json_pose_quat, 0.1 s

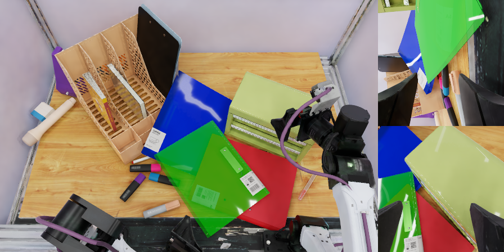R 284 -253 269, 86 42 -31, 40 -91 -12, 91. L 36 21 59, 79 -54 -29, -27 12 -96, 53. Camera -167 7 972, 51 1 -86, 2 -100 -1
{"right": {"position": [0.284, -0.253, 0.269], "rotation": [0.168, -0.798, -0.132, -0.564], "gripper": 0.091}, "left": {"position": [0.036, 0.021, 0.059], "rotation": [0.266, -0.394, 0.698, -0.535], "gripper": 0.053}}

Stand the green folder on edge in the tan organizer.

{"right": {"rotation": [0.168, -0.797, -0.132, -0.564]}, "left": {"position": [0.038, 0.023, 0.050], "rotation": [0.279, -0.385, 0.710, -0.519], "gripper": 0.054}}
